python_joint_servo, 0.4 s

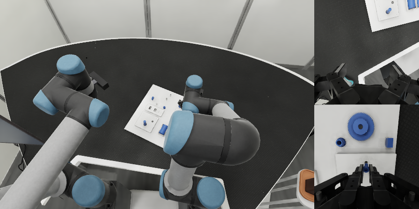R joints -191 -81 127 -136 -90 15, 457 -203 71, -1 0 -100, -44 -90 0, 11. L joints -204 -117 115 -88 -90 18, 328 246 327, 0 0 -100, -67 -75 0, 85. Camera -84 -46 1051, 52 2 -86, 2 -100 -2
right.servo_j([-3.330, -1.407, 2.208, -2.365, -1.576, 0.264])
right.gripper.move(0.011)
left.servo_j([-3.562, -2.035, 2.007, -1.543, -1.578, 0.306])
left.gripper.move(0.085)

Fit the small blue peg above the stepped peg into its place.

right.servo_j([-3.329, -1.411, 2.205, -2.364, -1.576, 0.265])
right.gripper.move(0.000)
